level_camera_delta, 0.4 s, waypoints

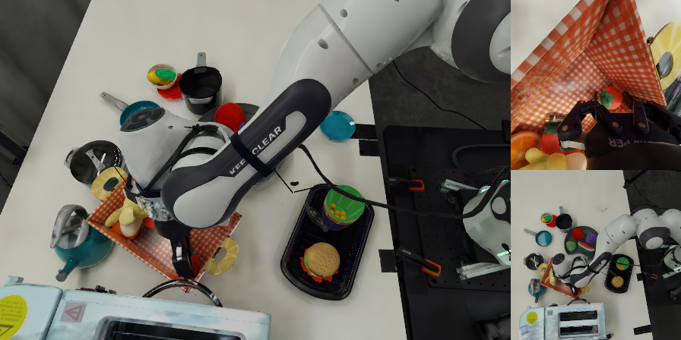R -139 700 143, 7 90 -42, 20 -43 -88, 61. Camera 731, 0 89 46, 100 0 0

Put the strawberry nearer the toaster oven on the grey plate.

R499501501500501500496
